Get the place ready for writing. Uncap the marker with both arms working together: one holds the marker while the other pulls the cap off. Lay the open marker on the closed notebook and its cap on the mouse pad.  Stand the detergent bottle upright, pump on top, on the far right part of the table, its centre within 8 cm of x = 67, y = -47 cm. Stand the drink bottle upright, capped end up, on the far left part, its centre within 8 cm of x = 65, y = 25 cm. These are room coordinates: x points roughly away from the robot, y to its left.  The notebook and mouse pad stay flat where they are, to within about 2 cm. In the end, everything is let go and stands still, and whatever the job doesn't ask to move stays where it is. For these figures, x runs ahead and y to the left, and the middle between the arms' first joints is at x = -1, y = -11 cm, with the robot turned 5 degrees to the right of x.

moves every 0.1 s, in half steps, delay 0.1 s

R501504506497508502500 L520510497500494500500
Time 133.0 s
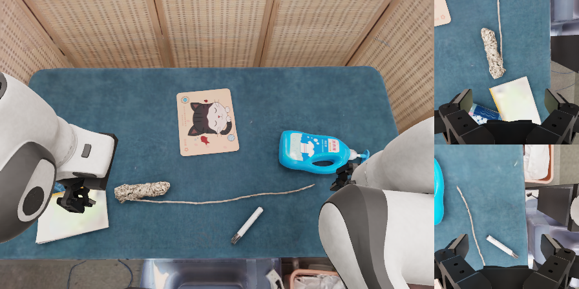C567 R561643273501600495492495400085e550554159 L434639287498600500490500400085e426554169

R502506511495514503500 L539520494500490500500
R506514525486534508495 L586544486500476500493
R509524537481550514495 L627568480499466498493
R510534550473562521492 L656588473499460498489
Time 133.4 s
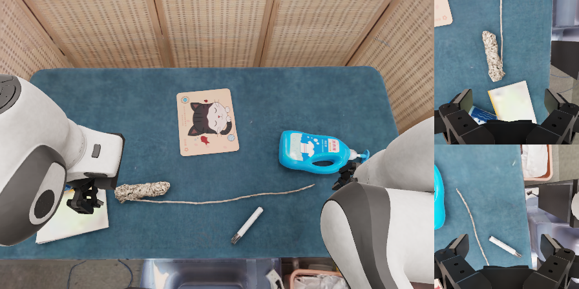C567 R562643273499600495483495402082e549553161 L440641287498600501498501400082e426554170

R513540558468568525500 L666598471499456498495
R513542563468570527493 L669600472499454498491
R513542565469572529500 L667600473497454499495
R510540565472572531493 L666600474496454498490
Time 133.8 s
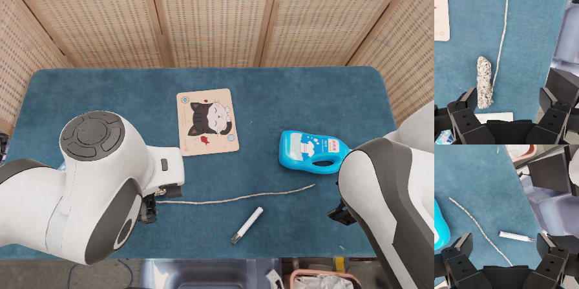C567 R564647280485598488453482414074e550548175 L464653282498600502520502402071e429552174

R510538562474572533500 L667600476495454496494
R510534557479570534493 L669598477495454496490
R510532557481568533500 L675596478494452494495
R509528551484562531494 L679596477493452493490
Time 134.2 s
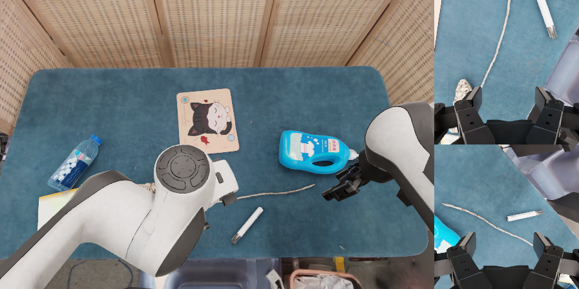C567 R566652288465593488429466438067e554546190 L488666278497600503542504410061e435549186

R507526550488556529500 L676600480493452493495
R506524543490548522500 L650606487492458495492
R506522539493540519500 L630610492492460495500
R503520531495530515500 L595608497491466494494
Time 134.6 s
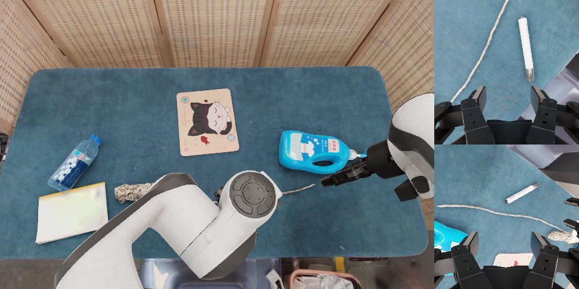C567 R567655294451587495421453461062e557546198 L511679274497600504562505422052e443548206

R502516525496522512500 L567606501491472494500
R501512521496514509500 L540586501491480494500
R501510516497510507500 L523568502493484497500
R500510514498506504500 L515540502496490498500
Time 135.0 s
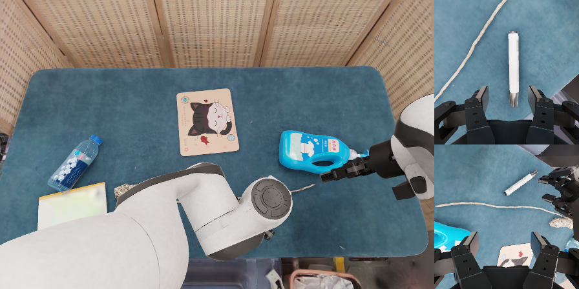C567 R567656296447585499420449469062e558547200 L520693273499600501573501431048e446552228

R500510514498506504500 L513520501
R499510513498506504500 L512506500
R499510513498504504500 L510502501
R500510512 L507504500
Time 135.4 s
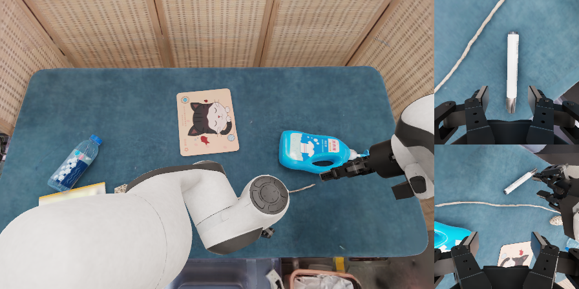C567 R567656297446584500419449471062e558547200 L521696273500600499575499434048e447554233

R501508509 L504504500
R501504506 L504504500
L503504501
L503504501
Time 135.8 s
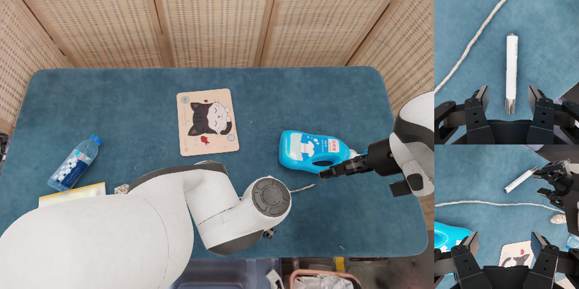C567 R567658298446584499420448472062e558547202 L521696273500600500575500434048e447554233

R499496498 L501504502
R498496497 L502504499
R498496497 L502504499
R498496497
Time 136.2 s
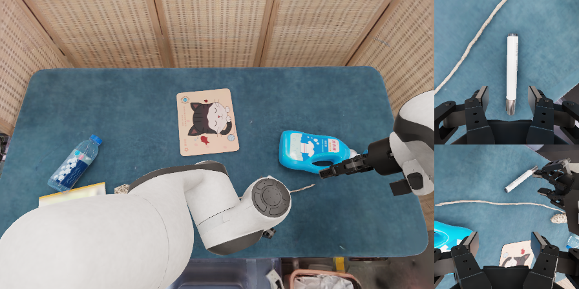C567 R568658298446584500420448472062e558547203 L521696273500600500575500434048e447554233

R498496497
R497496495
R497496495
R497496495
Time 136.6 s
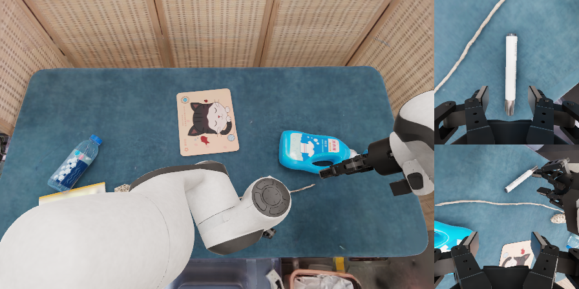C567 R568658298446584500420448472062e558547203 L522697273500600500575500434048e447554234

R497496495
R497496495 L505510504
R497496495 L511522510
R497496495 L524550516500502500500
R498496497 L533574519497504499500
R498498497 L533584515496504500492
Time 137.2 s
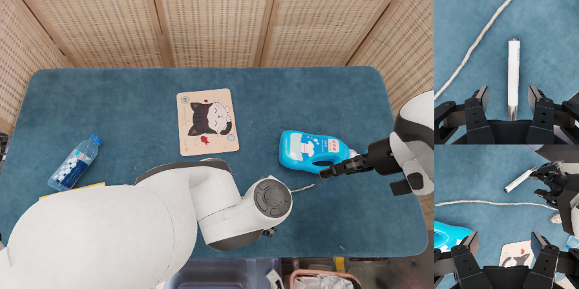C567 R568657298445584500420448472062e558547203 L523699275499600502574502433048e449556237

L527586509494502499492
L520566506494500499491
R500502496 L514546503
L510518505
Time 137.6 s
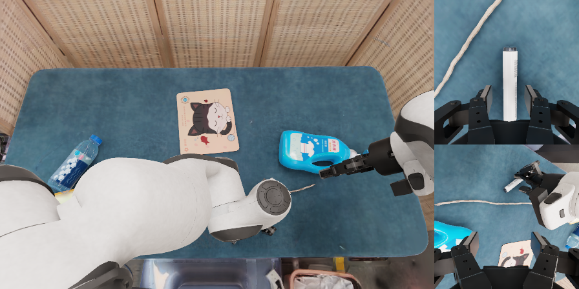C567 R567657298445584500420448472062e558547202 L525712276499600499574500432039e454564247

L507500507
L507496507
L506496506
L504496507
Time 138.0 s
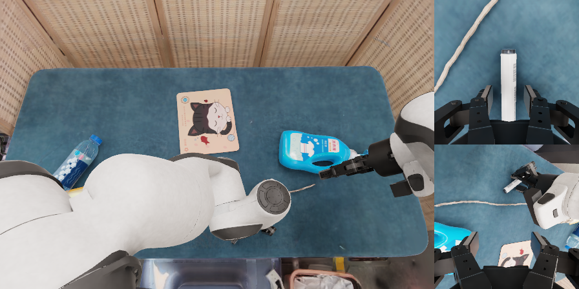C567 R567657298445584500420447472062e558547202 L526713276499600499574500432038e455565249

L502496503
hold
hold
L500498500500500500462
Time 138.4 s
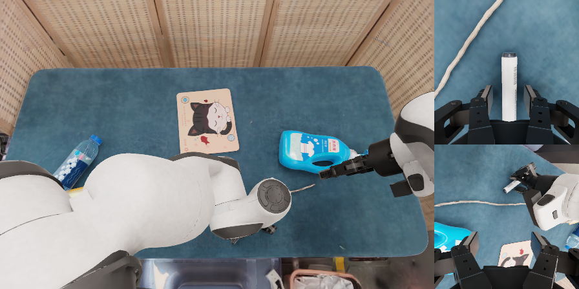C567 R567657298445584500420447472062e558547202 L526713277500600500574500433038e455565249

L500498500500500500462
L500498500500500500463
L499498498500500500478
L499500498500500500484
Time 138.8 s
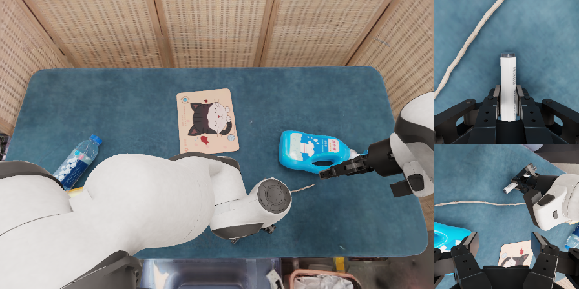C567 R567657298445584500420447472062e558547202 L527713277500600500574500433016e455565249

L499500498500500500484
L499500498500500500484
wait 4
L499482498
L499464498
L494422506496484498490
L489384512491468496490
L462366538488450496490
L435364562487440494490
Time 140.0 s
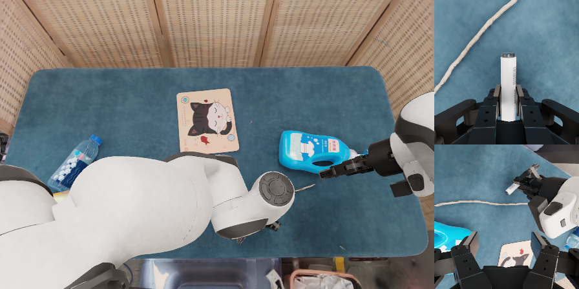C567 R567657298445584500420447472062e558547202 L529705278503600496581495441016e452562246

L413394583486432492490
L400426593484430489490
R480502503 L400456596484428486490
R464504506 L406476594482428483490
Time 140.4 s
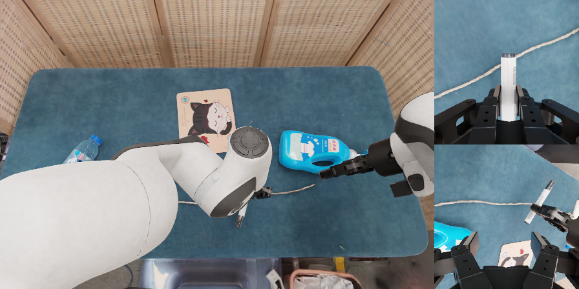C567 R567657298445584500420448472062e558547202 L519689294511599493596488475016e444555237

R416506513 L412484593484430482490
R375508519 L421482597487430480490
R340508523 L437480591492436479490
R322508522497506499500 L448478587493440478490
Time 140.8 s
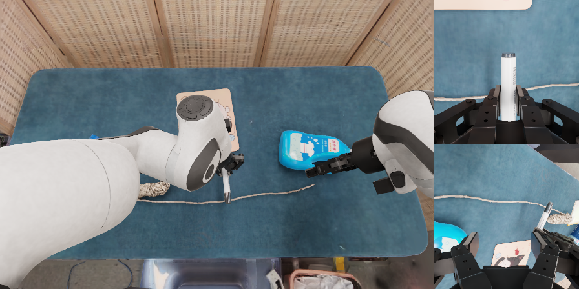C567 R557659300446584499420448469062e557547202 L504687310522597493597479513016e438554238

R321514520497506499500 L464482570496450482490
R326520519498508501500 L472486557497458483490
R340542515497508502495 L486490542496470486490
R351562515497508502495 L495494529497478488490
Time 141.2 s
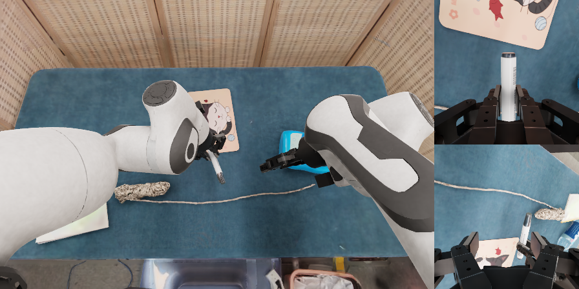C567 R529661303446584500420449468062e553547202 L495685321529596499589473537016e435554239

R376584514494508501490 L504496518496486490490
R395600514492506503494 L509498511496490490490
R420602515492506503491 L512500504496494493490
R437596516492506503500 L512500504497496492490
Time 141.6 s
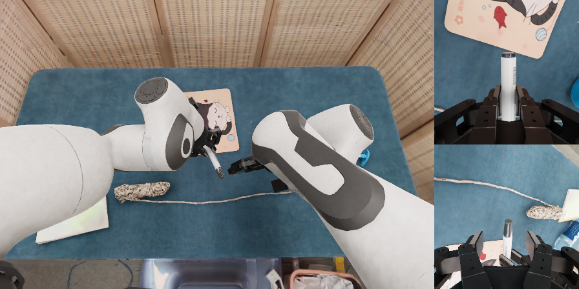C567 R511670303447585501419450469051e550547207 L494684323531595501586471542016e434555240

R454576517495504503500 L512500504497496492490
R462556519496502505500 L510498505499496494490
R472532522497502507500 L509500504
R476518522499502506500 L508500502
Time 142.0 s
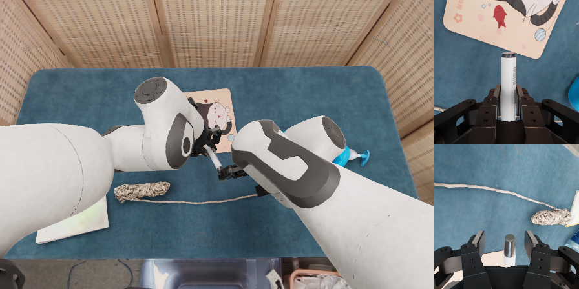C567 R506680302448585500419450471048e548549215 L494684324533595500585471545016e434555240

R481512522 L506500501
R481510519
R480512517
R480512517499502506500
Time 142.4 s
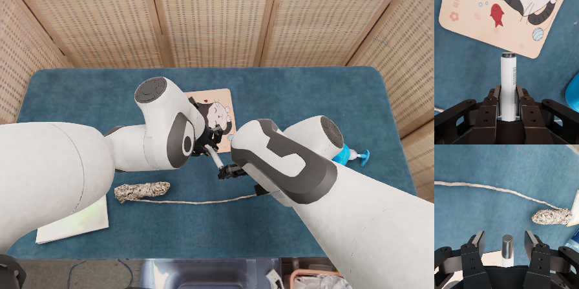C567 R506680303447585500419450471048e548550216 L495684324534594500584470545016e434555241

R483512515
R490512511
R498508508
R502504503
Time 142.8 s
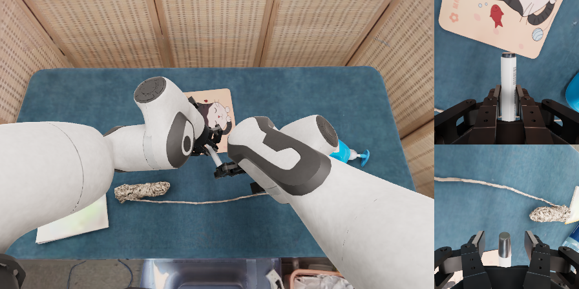C567 R503682305446584500419448471048e547550219 L495684324534594500584469544016e434555241

R504498502
R504494500
R501494497
R500494496
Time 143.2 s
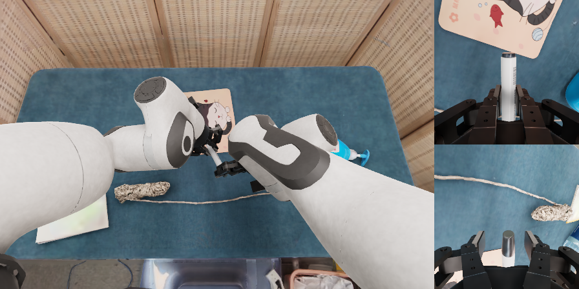C567 R503682306446584500419448472048e547551220 L495684324534594500584469544016e434555241

R500494496
R500494496
R501494494
R502494496
R501494494
R502494496500500500460
R501494494500500500460
R501496494500500500460
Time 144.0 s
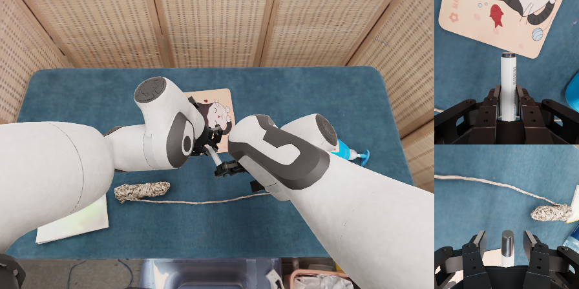C567 R503682306446584500420448472038e547551220 L495684324534594500584469544016e434555241

R501496494500500500470
R504500495499500498484
R502500496499500498483
R502500496499500498483
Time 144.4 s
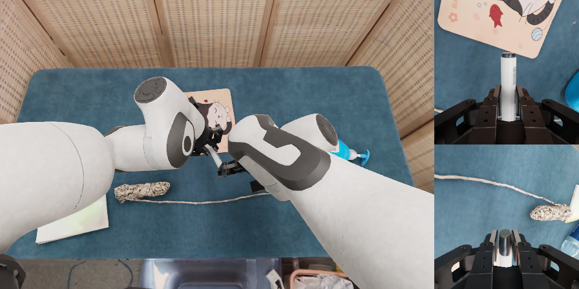C567 R503682305445584500420448472017e547551220 L496684324534594500584469544016e434555241

R502500496
R502500496
R502500496
R502500496
R505498490 L494500506
R508496483 L490502514
R515496474 L486502523
R517494466 L480504536
R521492458 L475506546
R524492452 L469508560
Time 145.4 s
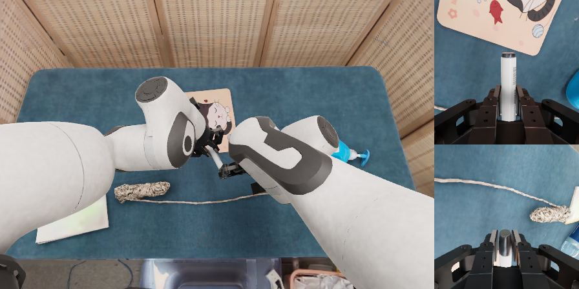C567 R504681304446584500420448472017e547550218 L496684323534594499584470544016e434555241

R526494451 L470510561
R525496461 L479512553
R518496472 L489512542
R512494478 L495514536498506501490
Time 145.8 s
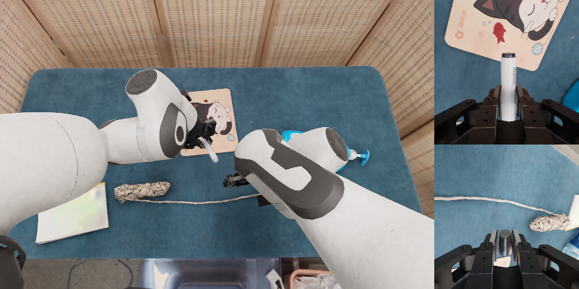C567 R507681296447585500419449472017e548548211 L491684331535594502583468546016e433556243

R505498504504494502490 L477510517498514504490
R498502527507490500490 L460508499496520505490
R490512575515482493490 L415502473497534511490
R485522616522476486490 L376498453500546514490
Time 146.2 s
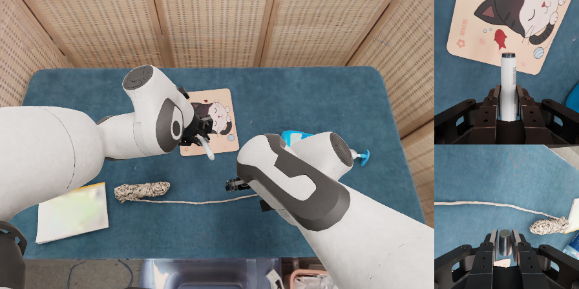C567 R508680295447585501419450470017e548548209 L488686332535594500586469541016e431557245

R478536653528470480490 L343490433502556518490
R468554676530464476490 L325484416504560521490
R462568684529462475490 L318480406505560523490
R460576688529462475490 L321476402506562525490
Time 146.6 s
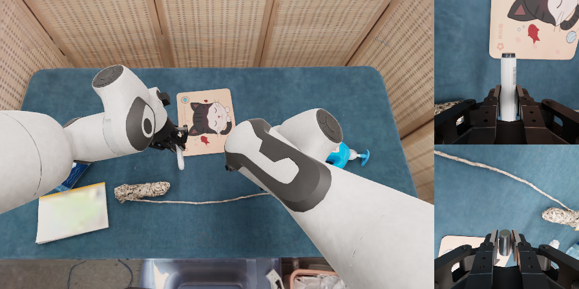C567 R508678312456590508419464453017e547550217 L467686325529595492595472516016e428554239

R461580690529462475490 L324476400508562524490
R463580690531462474490 L328478402509562522490
R468592678530462476490 L328478402508562521490
R472604666530464476490 L328480402508562521490
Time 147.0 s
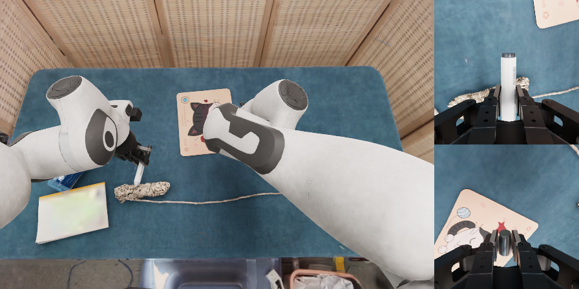C567 R503684335466593515426484435017e544558235 L441684313518598490597480485016e428550227

R478618631522472482490 L329480404510562520490
R484628602515480486490 L330480406511562517490
R490620570508486490490 L331484407512562516490
R493608549506490494490 L332488412515562517490
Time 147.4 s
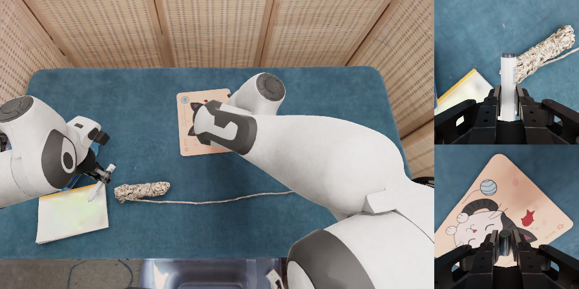C567 R501696351471594521433496426017e540569248 L415683300509599491588487454016e429547216

R496586538504494495490 L346522420517562515490
R494568532505494497490 L362556426516562514490
R492548529505496497490 L404592445511546510490
R490538525503496498490 L442616463504532507490
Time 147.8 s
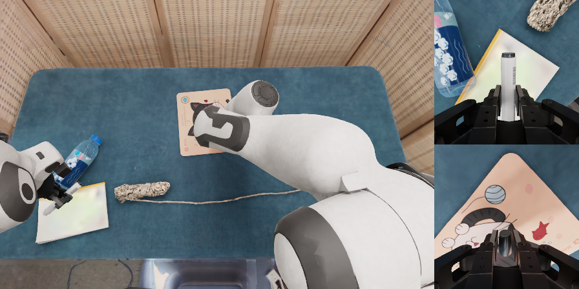C567 R501705353473594521434498425017e539575254 L391686288502600499570498429016e427547211

R489532524503496498490 L474618485498518504490
R490532522 L491612501497512502490
R490532522 L496590509496508500490
R491534520 L493568511
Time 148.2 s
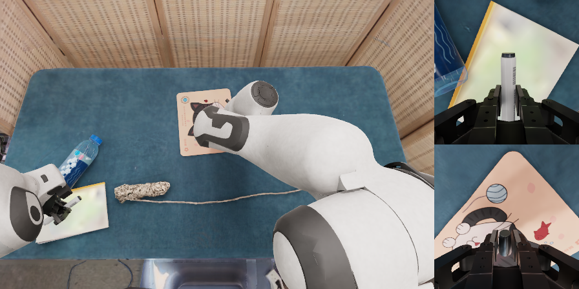C567 R501705354473594522434498425017e539576255 L387701283500600501563501423016e419548221

R493534519 L490538514
R496532512 L488518515
R500524507 L490506514
R502510503 L491502513
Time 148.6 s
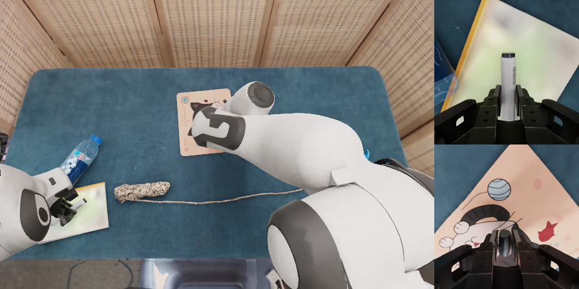C567 R500709356473594522435500424017e538579257 L387707284501600499562499422016e415551228

R504498502 L492504510
R504490500 L494504509
R502488496 L496506505
R501492494 L499506503
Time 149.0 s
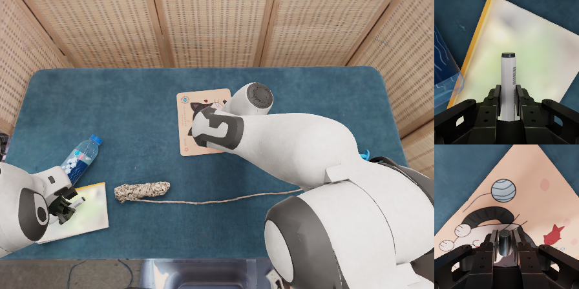C567 R500710357473594523435500424017e538581258 L386707285499600500562500422016e414551229

R502492492 L501506502
R502494492 L503504501
R502494492
R502494492
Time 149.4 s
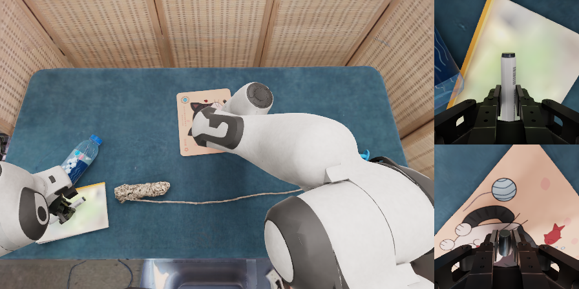C567 R500710357473594523435500424017e538581258 L386708285500600499562500422016e414552230

R502494492
R501496490
R501498490
R502498492
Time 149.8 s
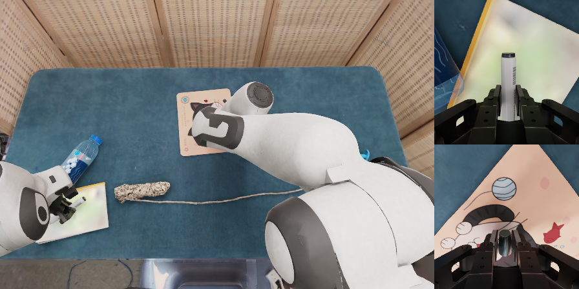C567 R500709357473594523436500424017e538580258 L386708285500600499562500422016e414552230

R501500494
hold
hold
hold
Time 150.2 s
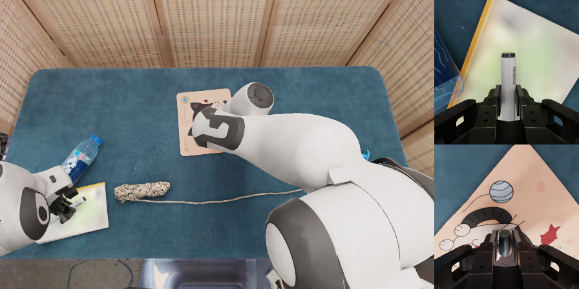C567 R500709356473594522436500423017e538579257 L386708285500600499562500422016e414552230

hold
R499506503 L500504500
R499512503 L500510500
R499516503 L500512500
R499518503 L501516497
R498516504500500500521 L501516497500500500522
R499516506500500500521 L501514497500500500522
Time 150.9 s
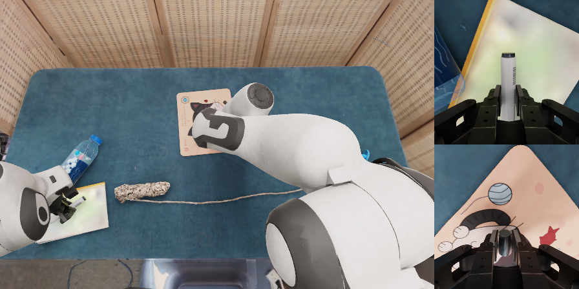C567 R500710355473594522436500423017e538579257 L386708285499600500562500422016e413552230

R498514508501500502521 L502512499500500500522
R498514508501500502512 L503510498499500498514
R498514508 L503508498
R498514508 L502506499
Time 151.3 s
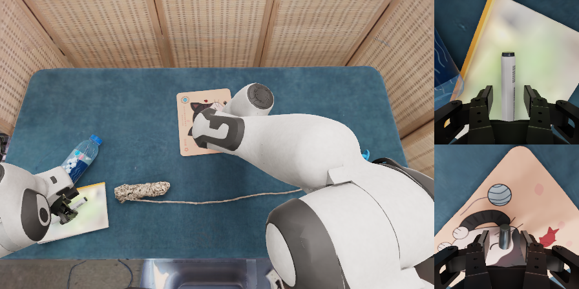C567 R500710355474594522436500423038e538579257 L386709285499600500562500422038e413552231

R498514508 L502504499
R498512508
R497508511
R496504512
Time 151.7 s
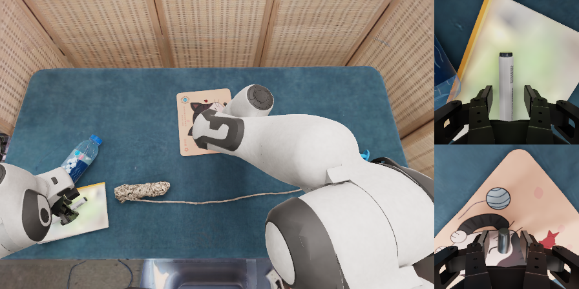C567 R501711355474594521436499423038e538580258 L386710285499600499562500422039e412553232

R496500512
R495478508 L499478503
R495456503 L499458503
R503408498500496500500 L501410509494494509505
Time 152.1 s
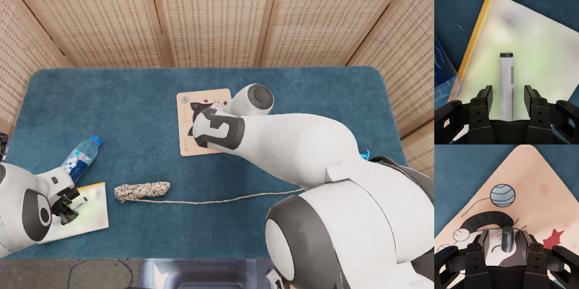C567 R500711357473594522436500423038e538580258 L386710285499600500562500422039e413552231

R513364490500492500500 L501362513486488516505
R556346472497484499507 L511342552482482523515
R600342456496480498507 L520340589479480530511
R649384437495478496513 L532380626477480531521
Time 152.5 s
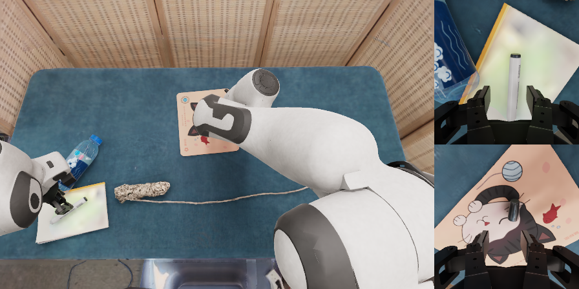C567 R501697360470593524439501421042e541575254 L386696290494600492567498426049e419549224

R678428422495478496507 L537428649474480530512
R681464413494478499513 L534470663470478528518
R671484412494478501507 L527498672468476525508
R660486416495478503513 L522514678464476522507
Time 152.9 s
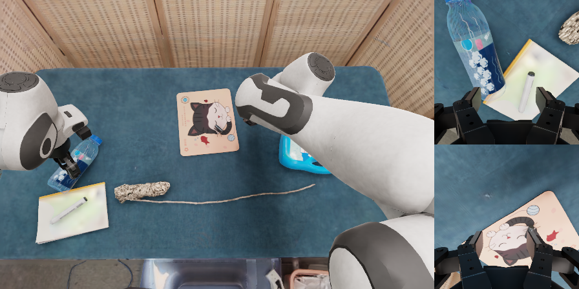C567 R529686356470593520449503414056e552565245 L394679311480596481574502433069e422551228

R653480421495480503507 L516516681464476522500
R648474424496480505512 L511520668467478523500
R649470425496480505507 L509520657469478522500
R650470427496480505506 L501532618475482520500
